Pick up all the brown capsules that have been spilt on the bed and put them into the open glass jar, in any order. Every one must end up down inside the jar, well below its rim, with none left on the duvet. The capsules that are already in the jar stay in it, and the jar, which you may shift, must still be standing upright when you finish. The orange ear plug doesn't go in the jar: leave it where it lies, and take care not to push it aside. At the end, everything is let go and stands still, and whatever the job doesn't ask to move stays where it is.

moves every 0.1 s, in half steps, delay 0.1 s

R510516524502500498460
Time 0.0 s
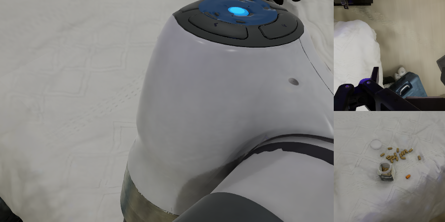C552 R489617277481597482420474445087e597560216

R521530548502502498460
R537552586504502496460
R549568613506502494460
R555576629508502492460
R555580631508502492464
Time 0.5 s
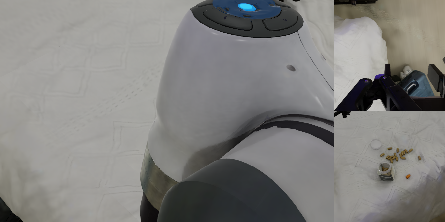C552 R494624288483597484418477447051e595559218

R553580629508502492474
R553578629508500492483
R553578629508500492493
R553576629508500492500
R553576629508500492500
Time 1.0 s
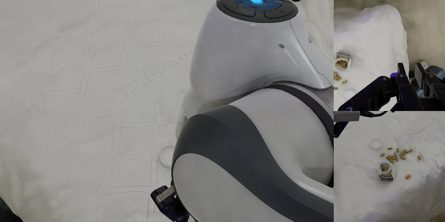C552 R505639311487598488416483449020e589558227

R553576629508500492500
R553574631508500492500
R552572635508500492500
R550570637508500492500
R550570639508500492500
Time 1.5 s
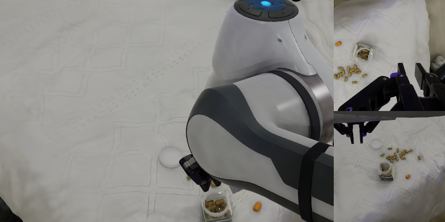C552 R515654333491599492413488451020e582558239

R550572641506500490500
R550572641506500490500
R550574643506500490500
R550574643508500490500
R543566632506500492500
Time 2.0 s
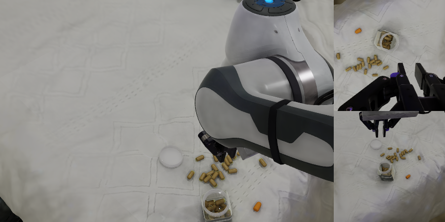C552 R526668356495600496411494454020e575561255

R539556618506498492500
R529540594506498494500
R521528576504496494500
R513516556504496496500
R510508544504496496500
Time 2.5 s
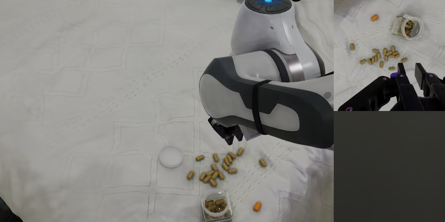C552 R532679372498600498411498455020e570567268

R508502532504496496500
R506498524
R506496520
R506494518
R506496516
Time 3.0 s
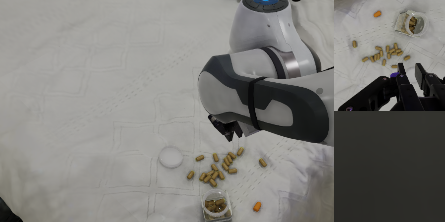C552 R532680375499600499411499455020e569568270

R504496514
R504500508
R502500504
hold
hold
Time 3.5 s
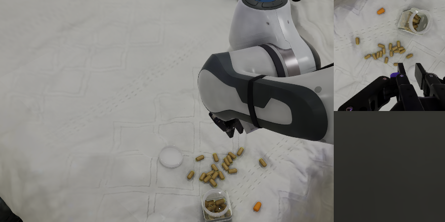C552 R533680377500600500411500454020e568569271

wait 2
R514522508
R528546516
R548580531
R560606541
R567620545
R565624547
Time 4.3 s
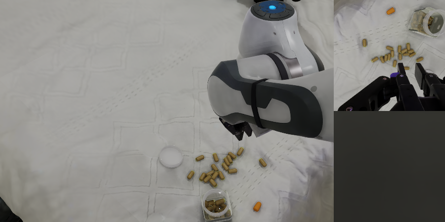C552 R541690381502600500412502453020e568573277

R559622549
R557620551
R555618555
R555618555500502506500
R547606551500502506500
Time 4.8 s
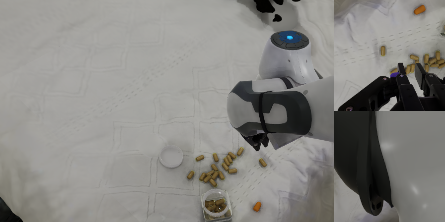C552 R556713389503600499412502453020e568583290

R537594548500502506500
R520570540502502506500
R508552534502502506500
R498534524502502508500
R492520518502502508500
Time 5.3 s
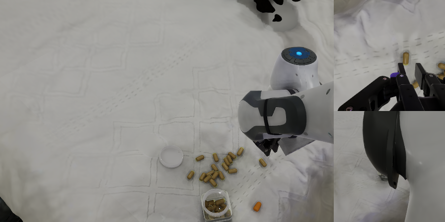C552 R565728395503600499412502453020e570594299

R488510512502502508500
R486504508502504508500
R484502506502504508500
R484502504502504506500
R484502504502502506500
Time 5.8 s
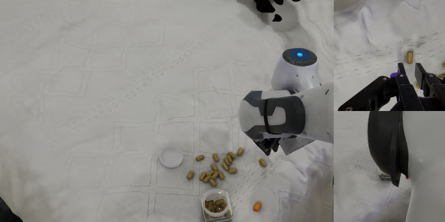C552 R566730396503600499412502452020e570596300

R486502502502502506500
R488502502500502506500
R494500502
hold
hold
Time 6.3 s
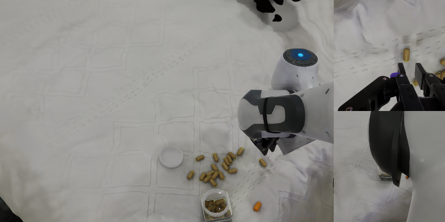C552 R564730397500600500411500453020e570597301

hold
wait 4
R498522494500500500506
R496540490500500500506
R496546490
R498548494
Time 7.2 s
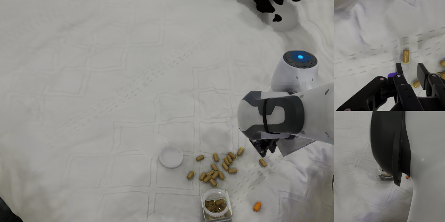C552 R563733396500600499412499453026e571598301

R500542498
R500536502
R500528506
R500518506
R500516508
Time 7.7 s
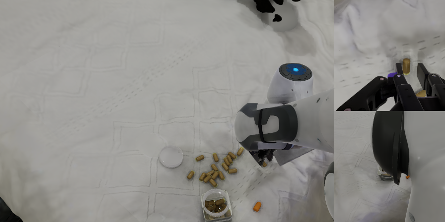C552 R563740395500600499412499453026e570602303

R500516506
R500518506
R500518506
R500514504
R500508502
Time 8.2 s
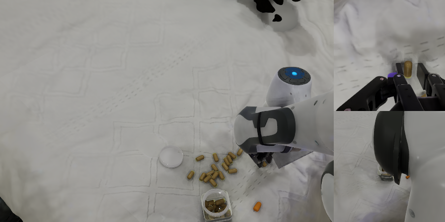C552 R563743395500600499411499453026e570604304

hold
hold
hold
hold
hold
hold
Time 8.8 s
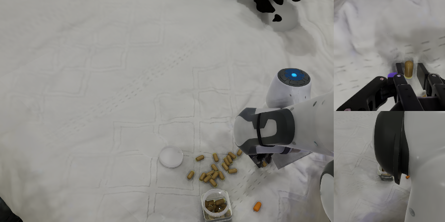C552 R563744395500600499411500453026e570604305

hold
hold
R502502496500498500473
R502502496500498500473
R500502494500500498476
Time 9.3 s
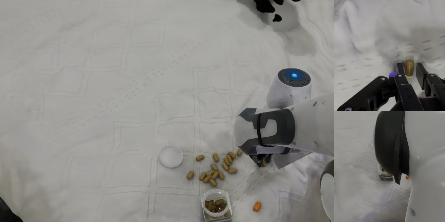C552 R563744396500600500412500453018e570604305

R498500494498500498486
R498484496498500498491
R498470496498500498491
R488440484498500498491
R478412472
R455390442
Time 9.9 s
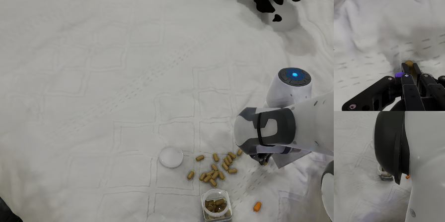C552 R563742396499600501412500453009e570602303

R439380417498502496491
R425386393502504492491
R421396377504504486491
R421410371508504482491
R423422371512506482491
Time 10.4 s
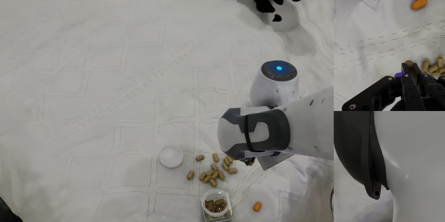C552 R547725384500600502413502451009e564588292

R423436373514506482491
R425444375516506484491
R435460389514506486491
R445472405512506488491
R467490432508506492491
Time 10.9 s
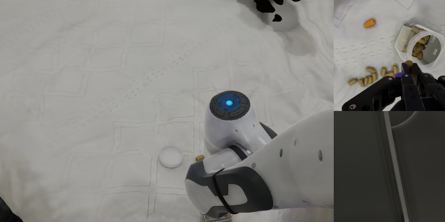C552 R529718362509599509414513451009e556576276

R486502458506506494491
R504506482504506496491
R514504498504506496491
R514500506504506496491
R512496510504506496491
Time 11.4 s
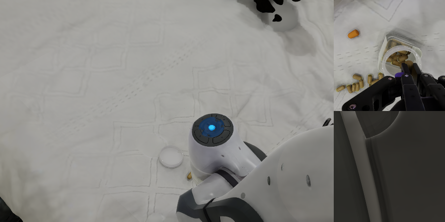C552 R524720354511599510414514452009e554575272

R508496510504504496491
R508494510504504496491
R508494510504504496491
R508494510504504496491
R506496510504504498491
R502496506
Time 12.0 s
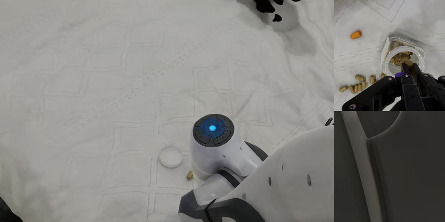C552 R525719355512599511413515453009e554575272

R500496504
hold
hold
hold
hold
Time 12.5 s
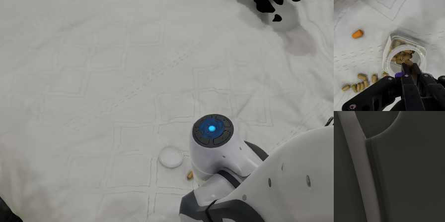C552 R525719355512599512413516454009e553575272

hold
R502514502
R502526504502500498491
R502528504
R504534504
R504536504
R504534506
R502532508
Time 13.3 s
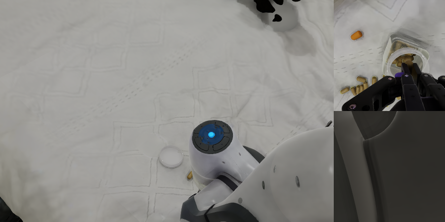C552 R526723355513598513413517454009e552577273

R502524508
R500522510
R500522510
R502526510
R502524508
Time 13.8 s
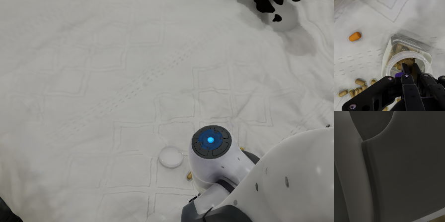C552 R526726355513598513413518454009e550579275

R502518508
R500514508
R500508508
R500508506
R500508506
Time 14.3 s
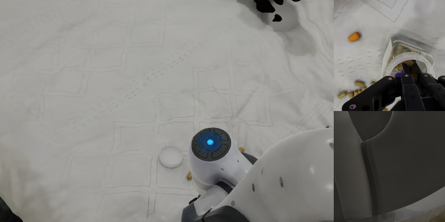C552 R527728356514598513413518454009e549580276

R498508504
R496506502
R494504500
R494502498
R496500498
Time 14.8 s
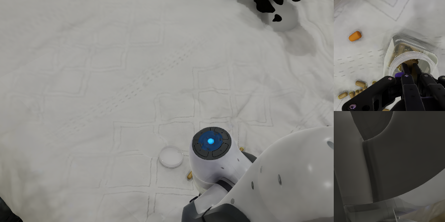C552 R527729357514598513413518454009e549581277

hold
hold
hold
hold
R500498498500498500514
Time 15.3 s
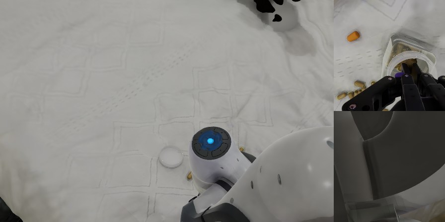C552 R527729357513598513413518455009e549581277

R500498498500498500506
R500482494500498500506
R498466490
R496440486
R496416478
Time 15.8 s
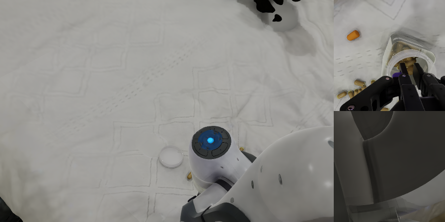C552 R526728357512598513412517455015e550580276

R502402508496502500500
R510394538494504500500
R521420588490508504500
R523452626488512508500
R526492644486514510500
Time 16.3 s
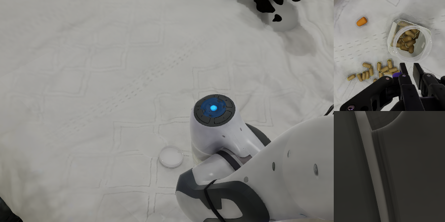C552 R525713365509599512410514458015e555576274

R522524652484514508500
R514558650484514508500
R508578648484514510500
R501588624486510508500
R499590602488508506500
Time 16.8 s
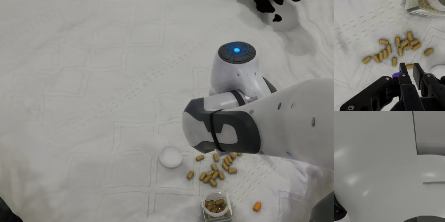C552 R531715390502600505405504468015e557588289

R495578570490504504500
R491566546494500502500
R488546528
R490530514
R492514508
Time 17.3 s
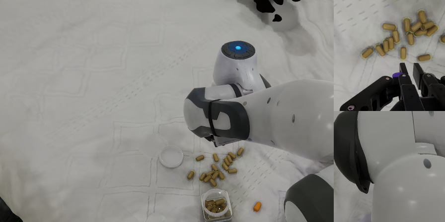C552 R531728401499600501404500471015e557603300

R494506504
hold
hold
hold
R500502496
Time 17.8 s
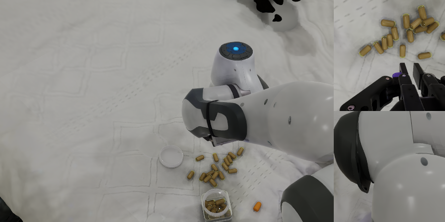C552 R530729402499600502404500471015e557605301

hold
hold
hold
hold
hold
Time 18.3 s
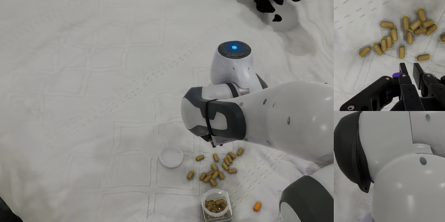C552 R530730402499600500405499470015e556606301

hold
hold
R502516504500500498511
R502532506500500498511
R502552506500498498509
R502560506
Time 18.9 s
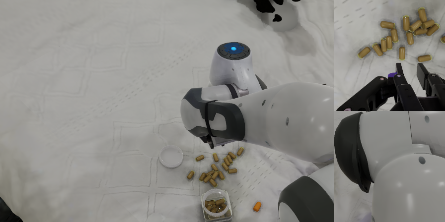C552 R530732402500600499405500470026e556607302

R500560508
R498552512
R496534514
R494526514
R494522512
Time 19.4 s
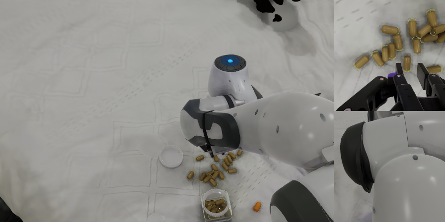C552 R531741401501600498405501469026e555613304

R494520512
R494520510
R494520510
R494522510
R494518510
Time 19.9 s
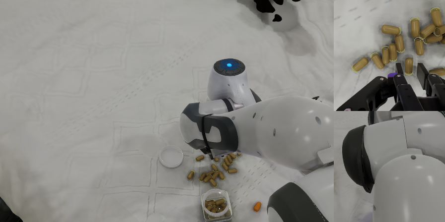C552 R531744401502600498405501469026e555616305

R494514508
R494508506
R494504506
R492502506
R492502506
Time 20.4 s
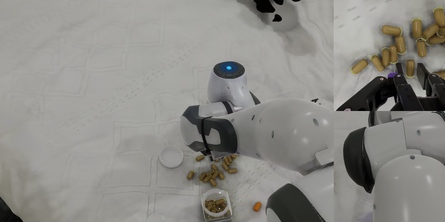C552 R531746401502600498405501469026e555617305

R492502506
R494502504
hold
hold
R502500496
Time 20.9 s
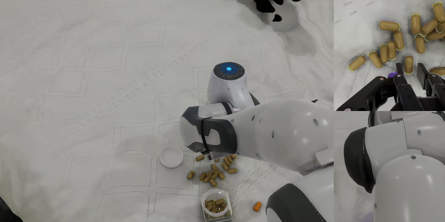C552 R530746403500600500405500469026e555618305

R502500496
R502500496
R502498496
R502498496
R502498496
R502498496
R502498496
R502498496
R502498496
R502498496
hold
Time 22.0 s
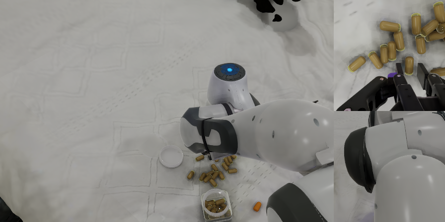C552 R531747403500600500405500469026e555617305

hold
hold
hold
hold
hold
R498498502498500500473
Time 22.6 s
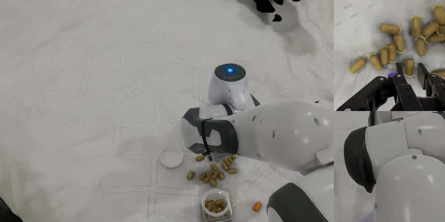C552 R531747402500600500405500469026e555617305

R498500502498500500473
R498500500498500500476
R498498500498500500486
R498486500498500500491
R498472500498500500491
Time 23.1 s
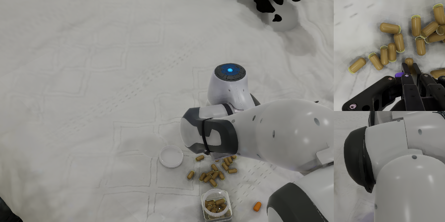C552 R531746402500600500405500469009e555616305

R498442492498500500491
R498416484
R497394454500500498491
R495382424
R495388390504498492491
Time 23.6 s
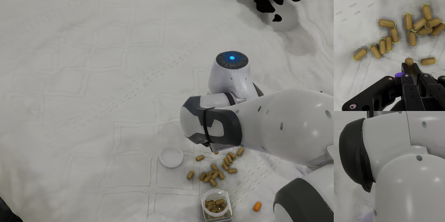C552 R529735402499600501405499469009e556609302

R497396370508500486491
R500414356512502482491
R502428348516504482491
R504444342516506482491
R504454342518506484491
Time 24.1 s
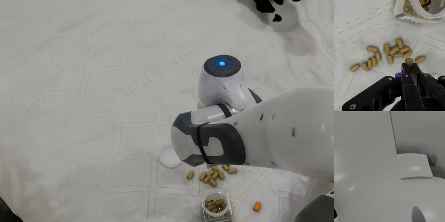C552 R525719381505600504406506467009e553587286

R506474360516506486491
R509488378514506490491
R511504416512506494491
R513514448510504498491
R514516480508504498491
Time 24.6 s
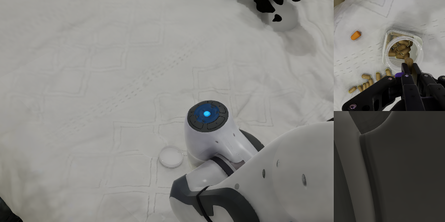C552 R523716356512599509407515467009e552575271

R514512500508504498491
R508504510508504498491
R504500516508504498491
R502498516506504498491
R502498516506504498491
